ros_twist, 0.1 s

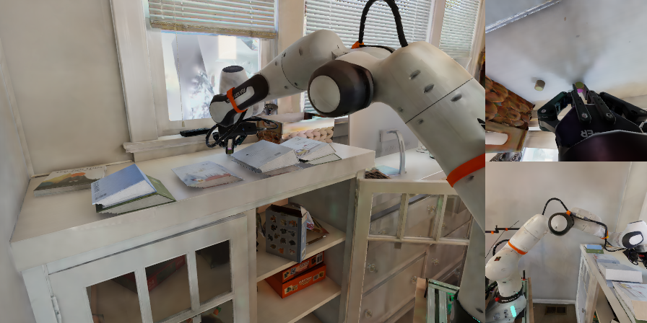R 794 -310 19, 33 -32 -89, 69 72 0, 20. Camera 127 547 277, 55 -79 -27, -82 -57 -3

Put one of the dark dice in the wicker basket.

twist: {linear: {x: -0.073, y: -0.024, z: 0.215}, angular: {x: 0.00, y: 0.00, z: 0.14}}
gripper: {position: 0.000}
